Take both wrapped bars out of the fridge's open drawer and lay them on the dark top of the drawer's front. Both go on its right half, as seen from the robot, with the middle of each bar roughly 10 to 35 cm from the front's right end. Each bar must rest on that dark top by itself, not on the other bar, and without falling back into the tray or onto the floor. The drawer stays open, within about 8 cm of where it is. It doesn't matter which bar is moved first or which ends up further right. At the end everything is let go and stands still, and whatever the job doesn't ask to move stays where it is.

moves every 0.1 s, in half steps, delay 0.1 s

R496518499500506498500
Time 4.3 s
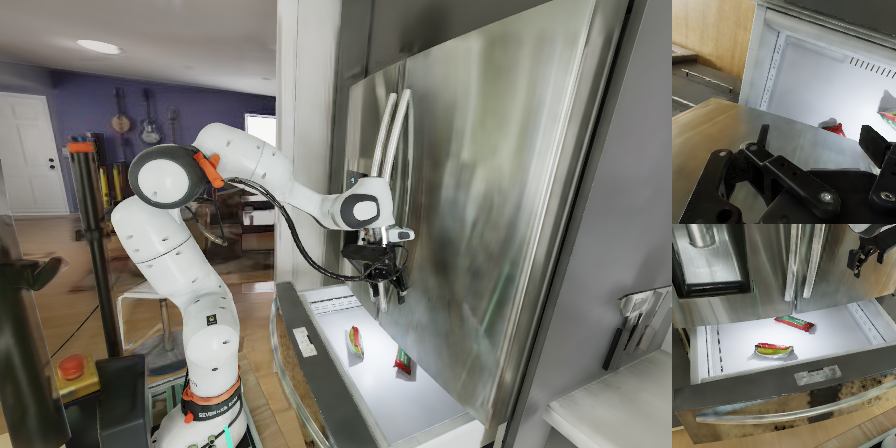C514 R544601423522597487440524576088e421515384

R494534499501514494500
R490562499499524490500
R488582498500532486500
R491570495498526486500
R495576493498528486500
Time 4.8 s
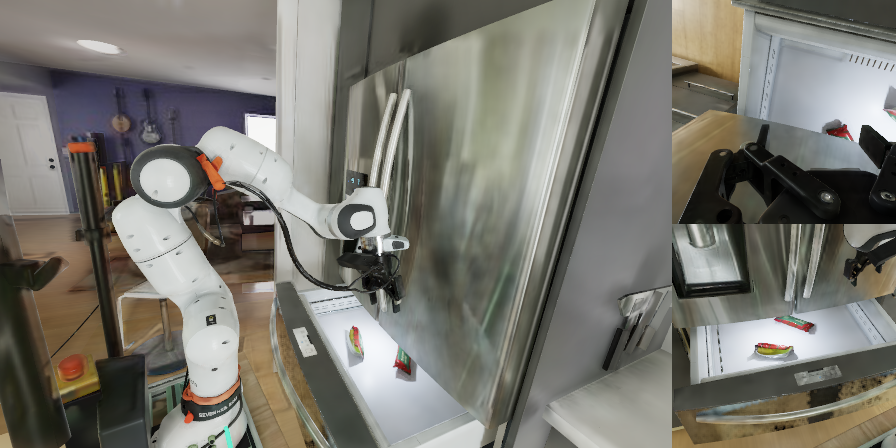C514 R542609423523596485449525583088e422515385

R499578494498530486500
R501576494500528486500
R504584499502528488500
R510590499501528490500
R512588502501528492500
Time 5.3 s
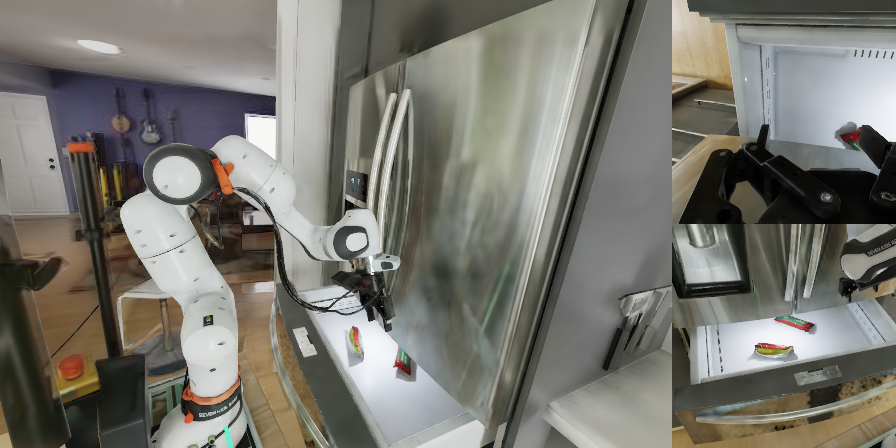C514 R540624423526595481466527590088e425515388

R518592504503528494500
R521596509507526495500
R523594509507526495500
R525596511508524497500
R524598515510524499500
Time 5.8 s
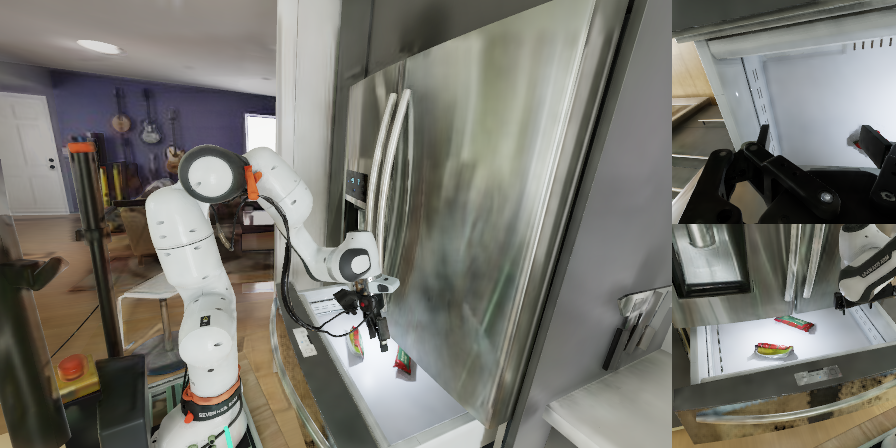C514 R541641424524595480482524595088e437515394

R526590518510522499500
R529590522512522502500
R535592525514522502500
R537588525516522502500
R537592527518522504500
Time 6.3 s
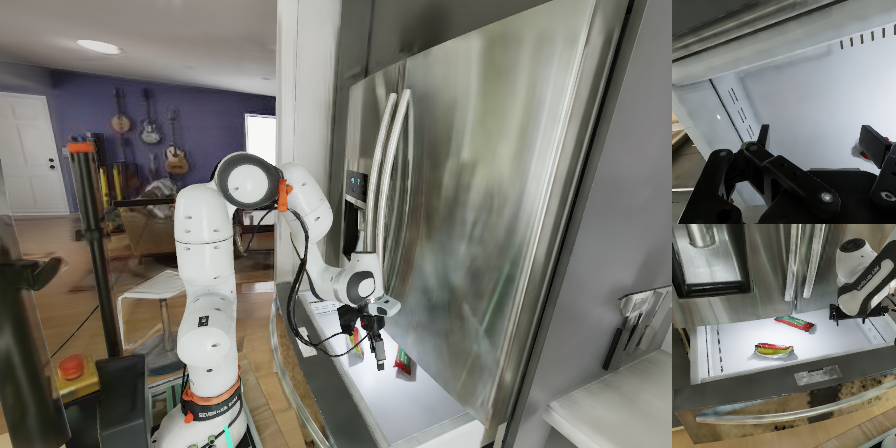C514 R543657427520597485495516599088e452517398

R536594529520524505500
R532590531520524505500
R529590536525526507500
R527592540527530510500
R525576536523526507500
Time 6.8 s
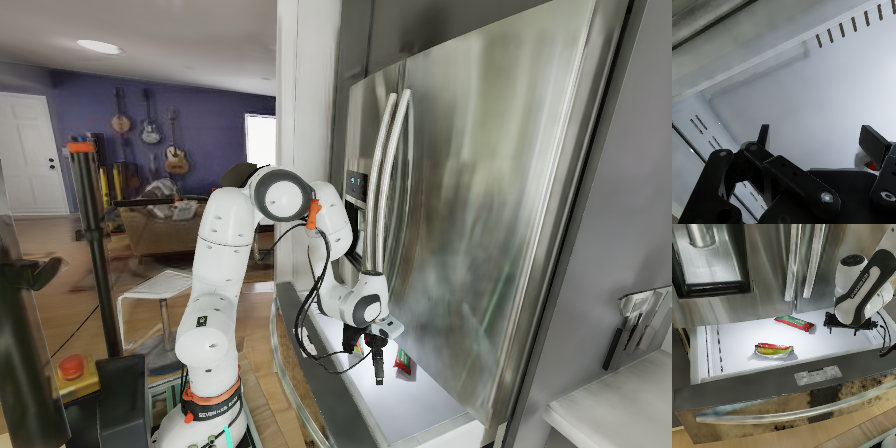C514 R545674432515599495508504600088e468524402

R521570539525524509500
R518564545529526512500
R514552548532528514500
R514544546532528516500
R510532542530526516500
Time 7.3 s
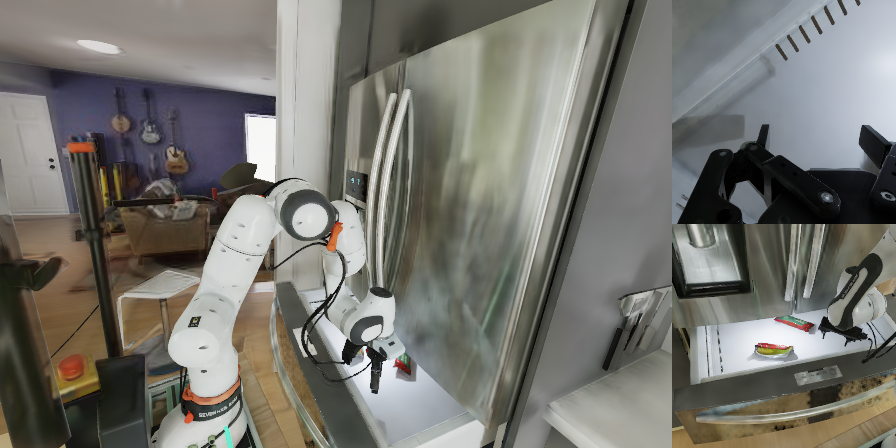C514 R546686439507599509526490596088e481531400

R506522541530526516500
R503512539530526518500
R499506538530526518500
R497500536530524520500
R493498535529524522500
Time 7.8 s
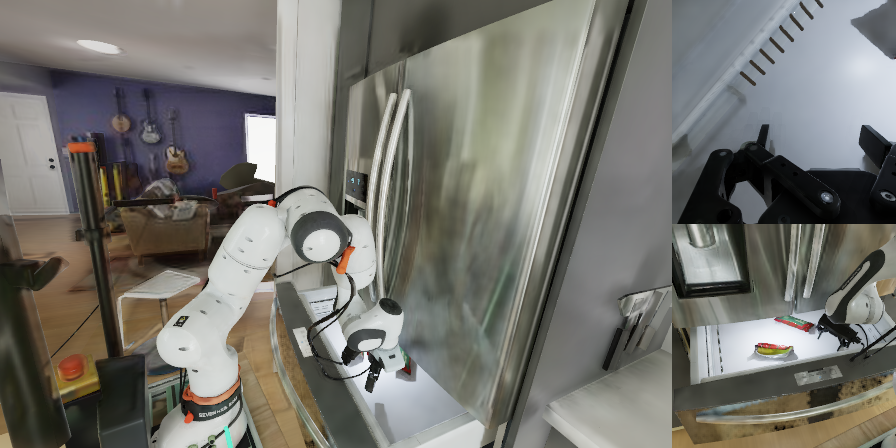C514 R544689445500597525544478587088e488536391

R491496535529522524500
R491494535529522524500
R493492537529522526500
R495492540531522526500
R498492542531524524500
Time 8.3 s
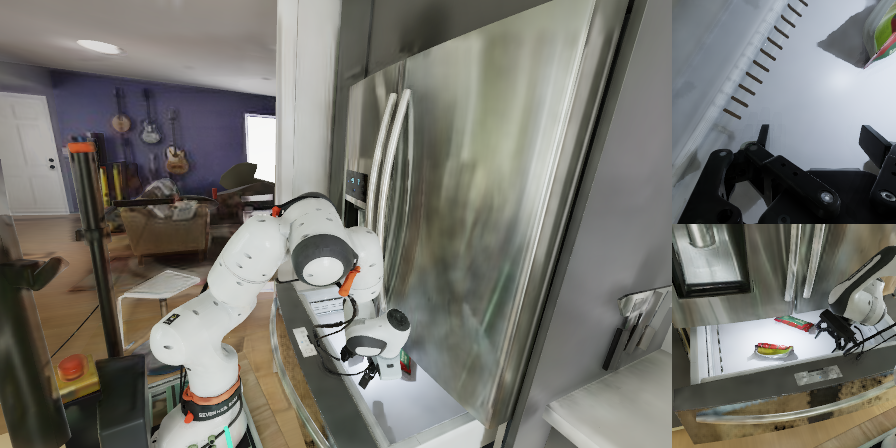C514 R541689450491591541560472575088e492541379

R500492544533524525500
R502494547533524525500
R503492551535522525500
R504492557533522525500
R506492557531520522500
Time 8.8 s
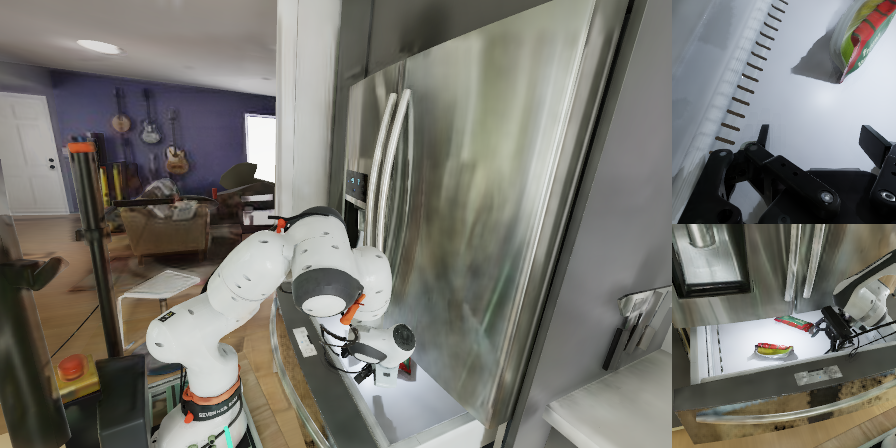C514 R540688456486581557575471560088e495548369

R507492553528518518500
R508492547522514515500
R507492539519512511500
R508492533515510508500
R508492531511508506500
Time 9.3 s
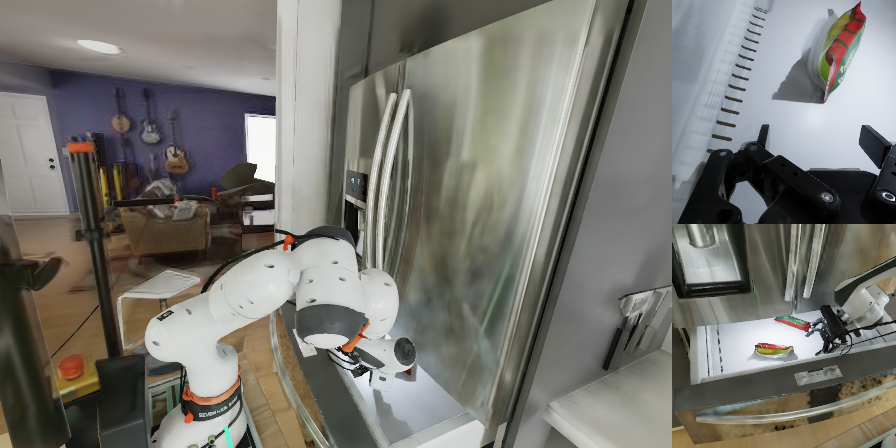C514 R539688464485572568583472549088e499556363

R508492527511508506500
R508494527509508505500
R511494522508508503500
R512496514506506501500
R513494510504506501500
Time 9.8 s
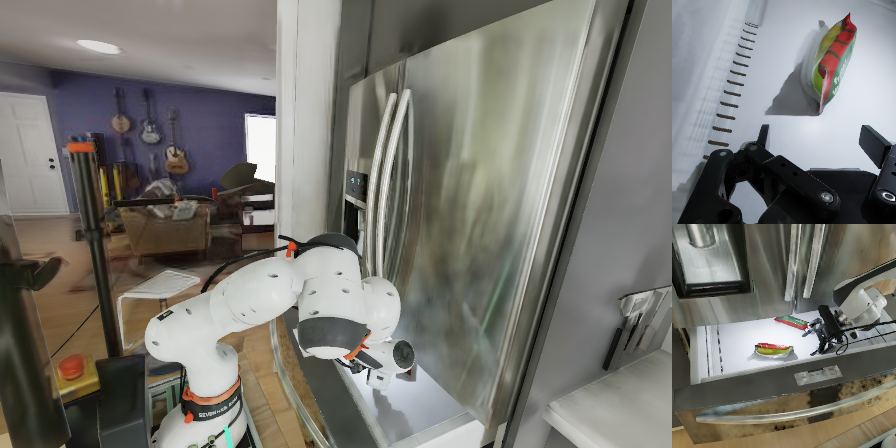C514 R538688468484569571585473545088e500559361

R511494506504504501500
R511494506
R512494504
R510494503
R506496503
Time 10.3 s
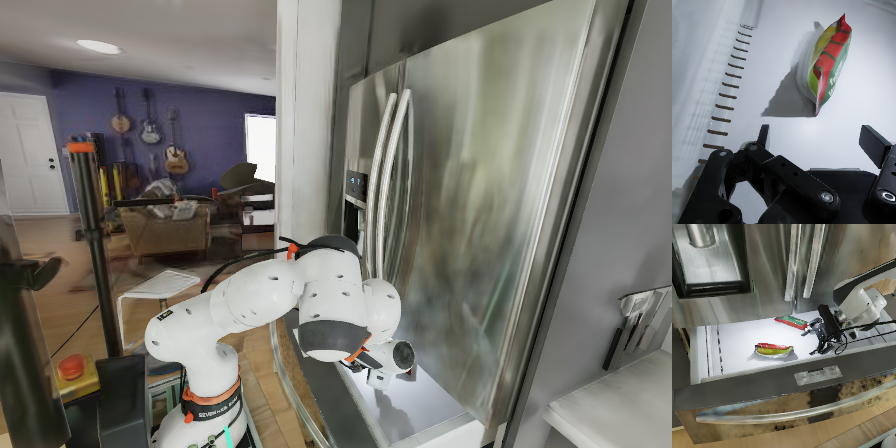C514 R539687469485568572586473543088e500560361

hold
hold
hold
hold
hold
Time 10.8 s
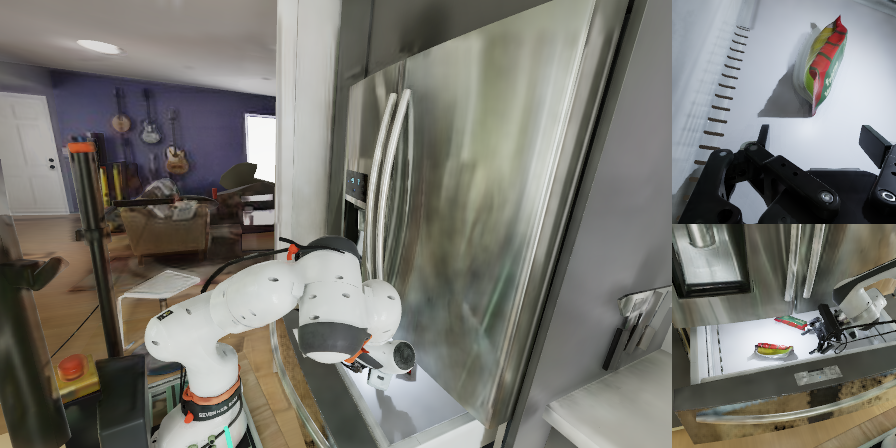C514 R540687469485567573586473543088e500561361

hold
R508508497494506497500
R517516494489510494500
R507526519489514494500
R490534547488514496500
R472532569492510499500
R465528578494508501500
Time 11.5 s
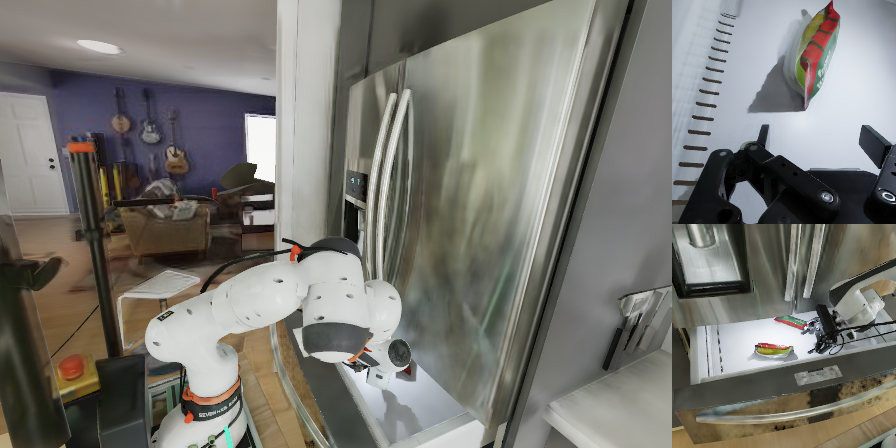C514 R542690471492570571588471538088e502562363

R468522572495506503500
R476516561495504503500
R483514550496504501500
R490512543
R493510535
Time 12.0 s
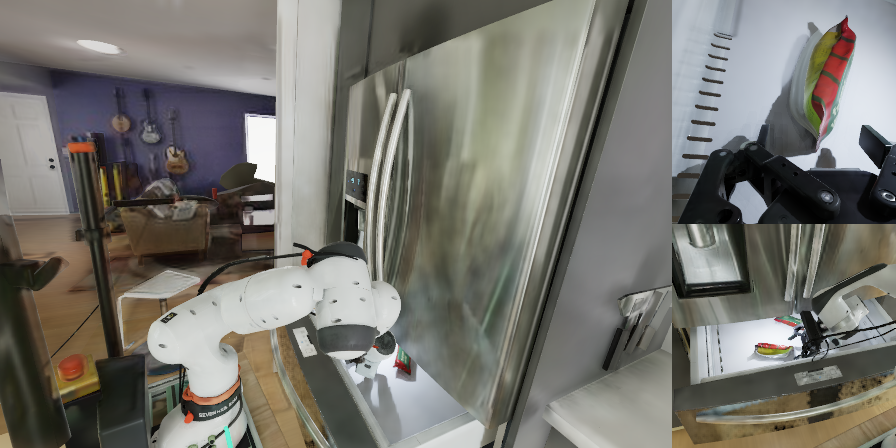C514 R536693483493571570588471538088e507567371

R496508530
R499506524
R499506520
R500504516
R500504514
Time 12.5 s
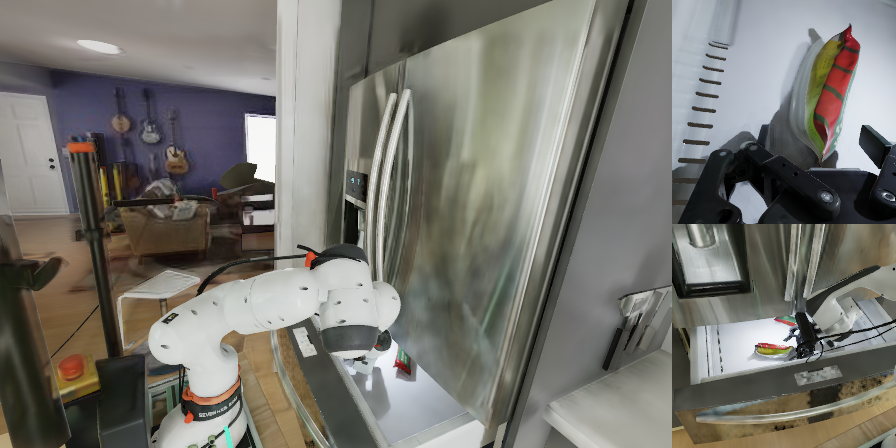C514 R535694488493571570588471538088e508569373

R500502512
R501502508
R503502506498504502460
R503500505498504502460
R503500505498504502460
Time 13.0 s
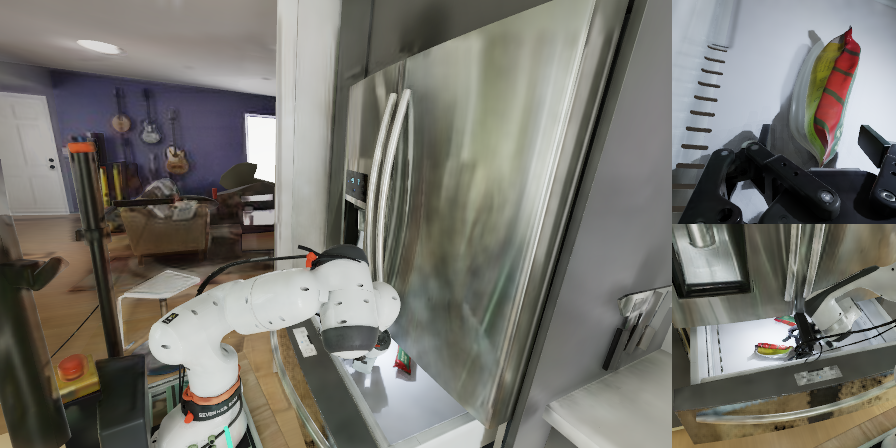C514 R534694488493571570588471538081e508569374

R504500503498504502460
R498502500497502504460
R492506497497502504460
R493506495497500504460
R493504495497500504460
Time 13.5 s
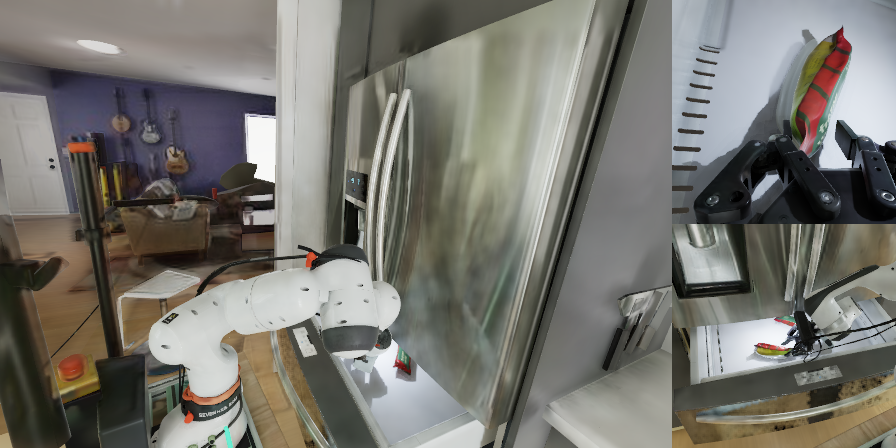C514 R536693489495571570589471536048e508569374

R489500490498496502460
R486494484498492500490
R481486477496484497490
R476478468497478494490
R472470456495470491490
R469464443495464489490
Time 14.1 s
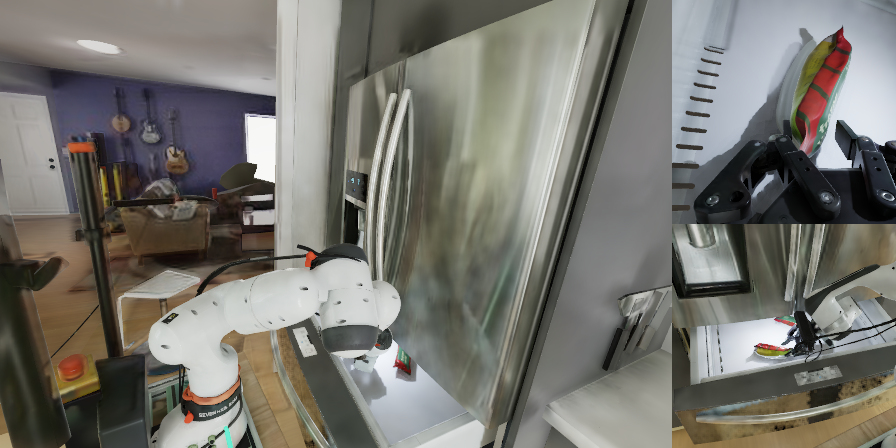C514 R535692489493570571587470539048e508568373

R471462433494460487490
R472462427492460485490
R475462420492458483490
R477460416490458483490
R479460414490460483490
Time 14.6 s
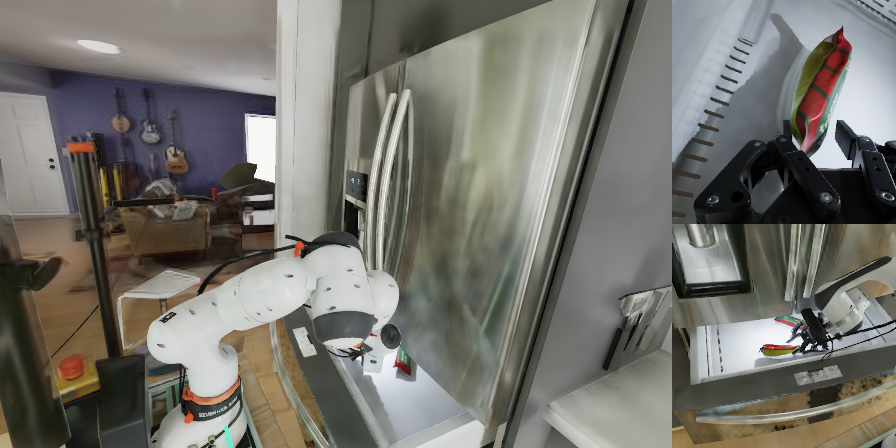C514 R534686482485570570575462554048e503560370

R481460415490462485490
R479470435489470488490
R476480452491480493490
R476488470491486495490
R475492478492488497490
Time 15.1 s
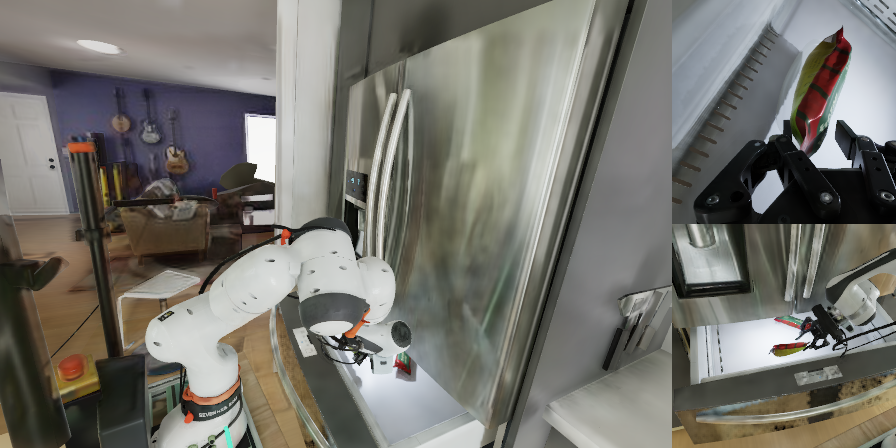C514 R535682472481572566564458564048e498553367

R476494481492490497490
R481494479494490497490
R484494482494492499490
R490494485496496499490
R495496489
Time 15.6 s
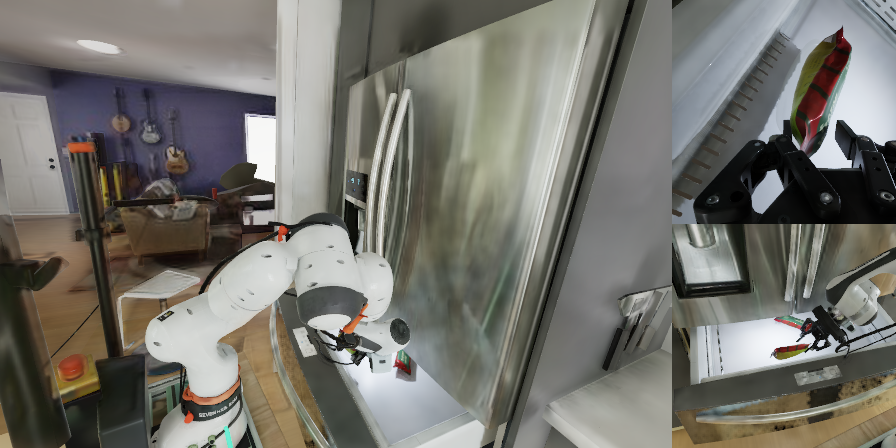C514 R532681471479574564560458568048e497551367

R499498496
hold
R501500506
R501500506
R503500506
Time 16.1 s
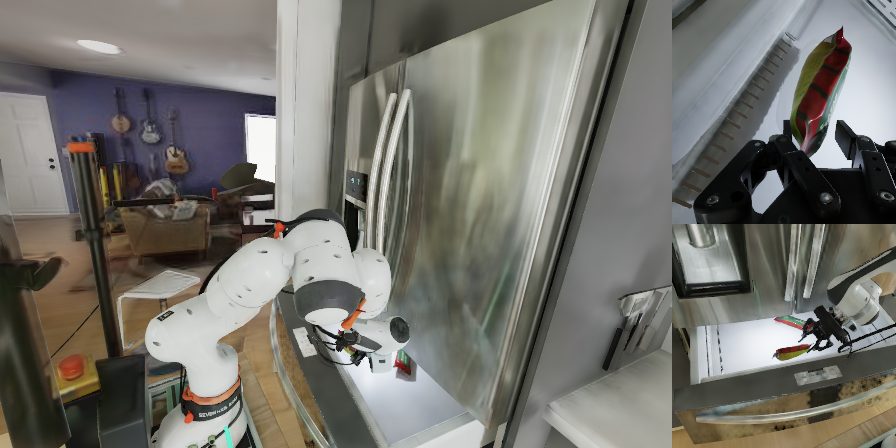C514 R531681469479575563560459569048e495549367

R503502505
R503502505
R503502505
R503502505
R503502505
R506486487500496500490
R508472471500494498490
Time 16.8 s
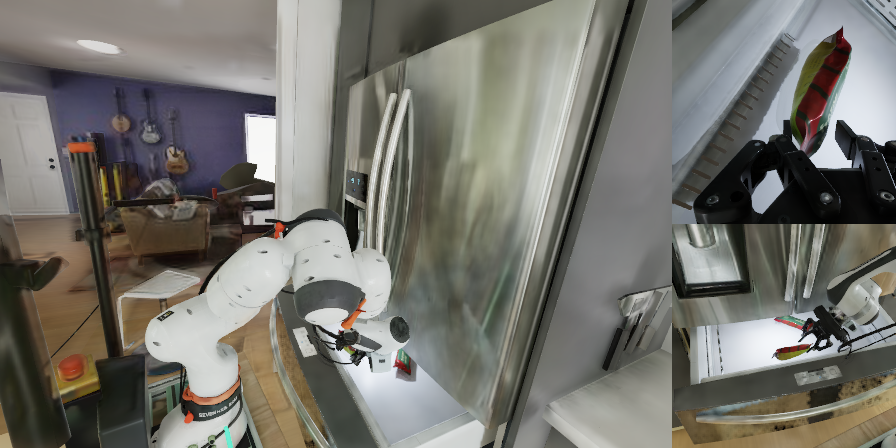C514 R531681469478575563560459569048e495548367

R511452447498490498490
R516436424497486495490
R519424404495484493490
R519420394493482493490
R518418381493480495490
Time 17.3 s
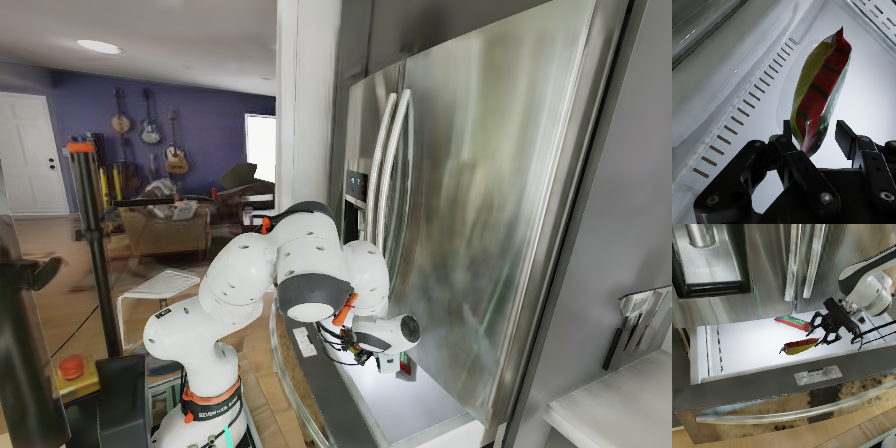C514 R534672460475574563557459571048e488543362

R517418373491480495490
R514428381492484497490
R511438388494486497490
R508446400494488499490
R505462434496490497490
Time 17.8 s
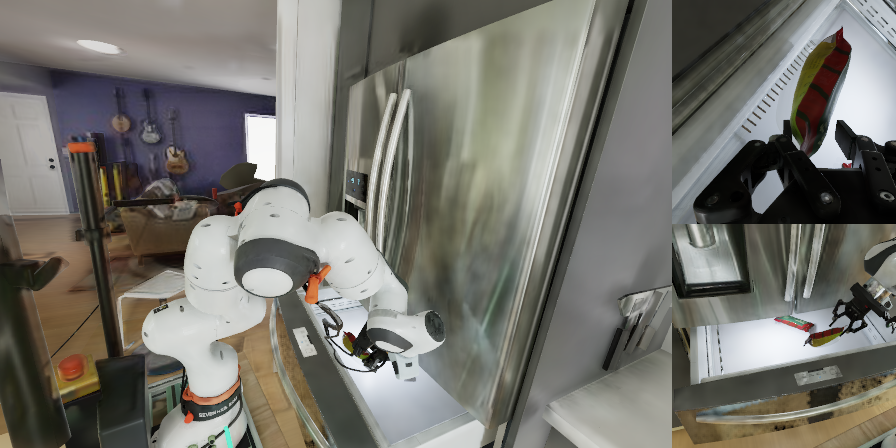C514 R536660439470575558552462576048e475533360

R503462436498490500490
R501462432498490500490
R501458417500492502490
R505464434500494500490
R504464430
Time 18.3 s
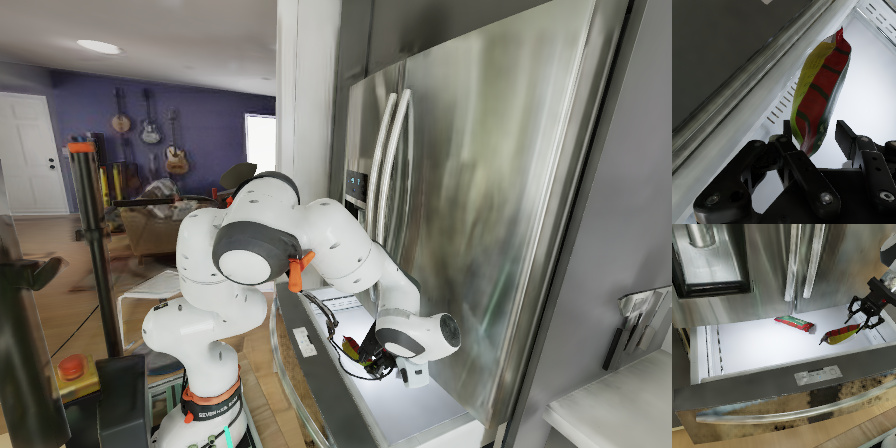C514 R536654426466575556551465578048e470530360

R498464425500494500490
R495462415500494502490
R499468433500494500490
R498468429500494500490
R494468425502494500490
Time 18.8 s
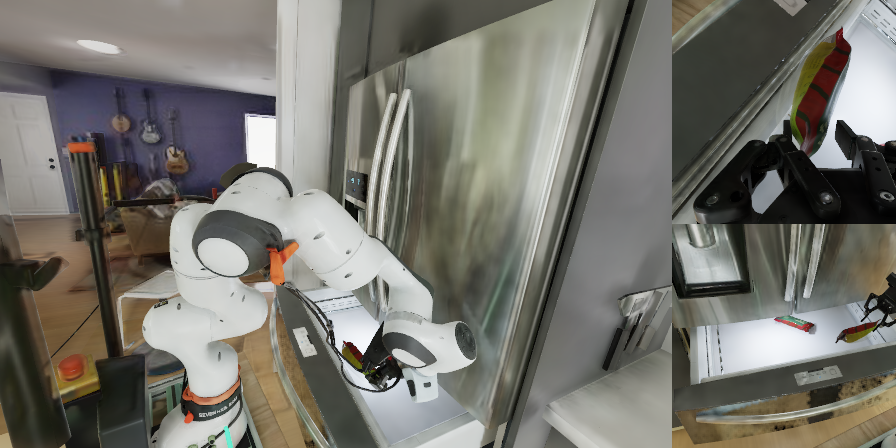C514 R535649413463574556552467579048e465527360

R490464412502496502490
R495470431
R494470428502498500490
R490470426
R485468415502498500490
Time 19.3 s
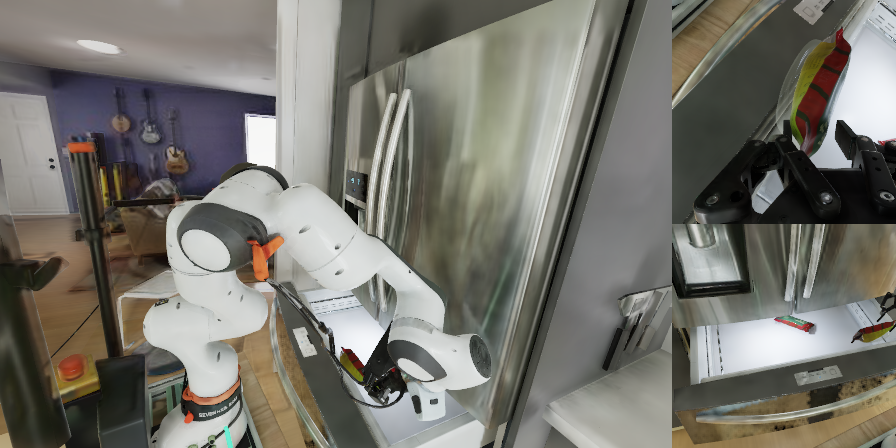C514 R532646400460573556554469578048e462526359

R491472434
R487476430504498501490
R484480425504500501490
R479482414504500501490
R489482434
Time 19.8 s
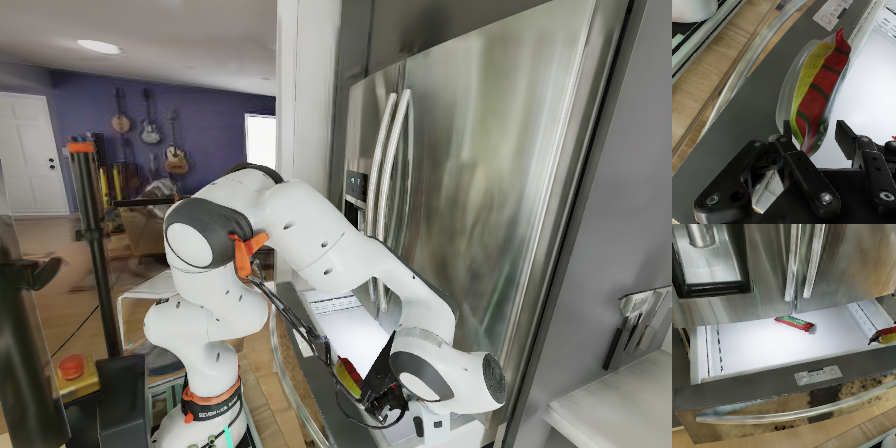C514 R528644386458571556557472577048e459525359

R488496438505502497490
R489508446505502497490
R487516448504504499490
R488518454506504499490
R494512471506502497490
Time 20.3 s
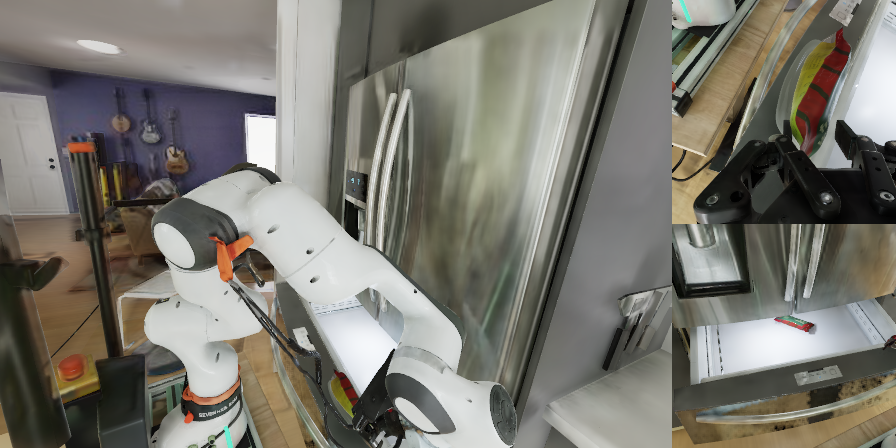C514 R524645374459571558561474575048e458526356

R500516486509500495490
R506520497507500493490
R508524501507500493490
R510526501505500493490
R508528501505500493490
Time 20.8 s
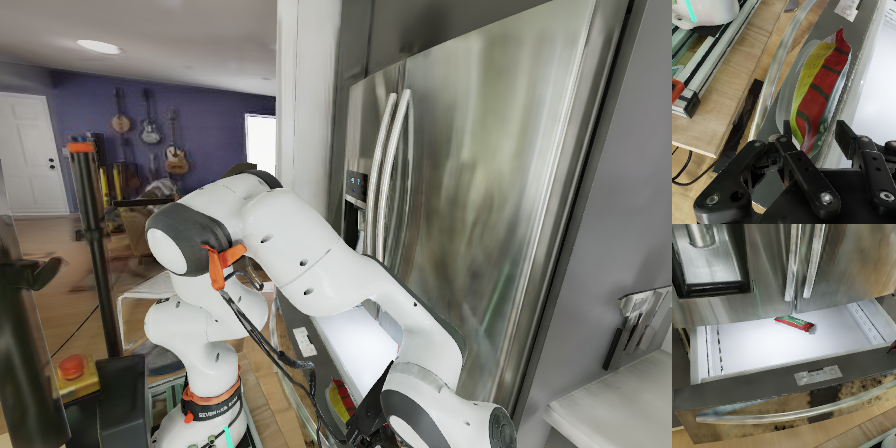C514 R523648371460570560564474573048e458527354

R508530501505500493490
R510530503505502493490
R510528503503500492490
R509520505503500494490
R509514505503498494490
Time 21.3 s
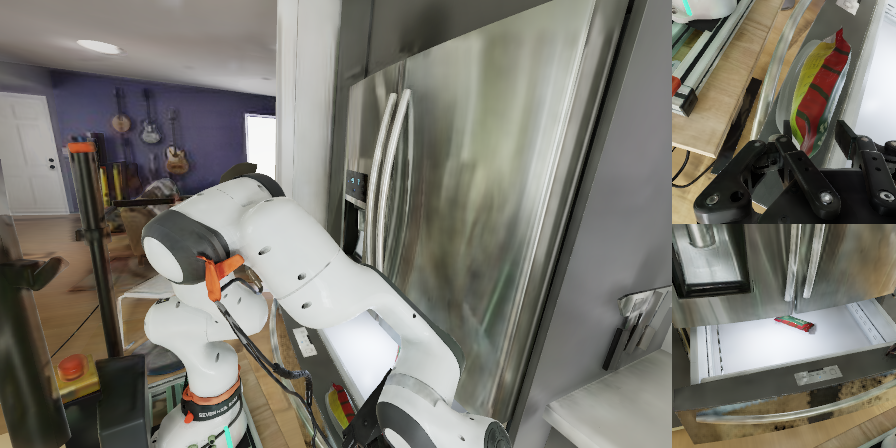C514 R522652370462569561565474571048e458529352

R511510506503498494490
R512510504501498494490
R512508504501498494490
R510506503503498494490
R506504503503498494490
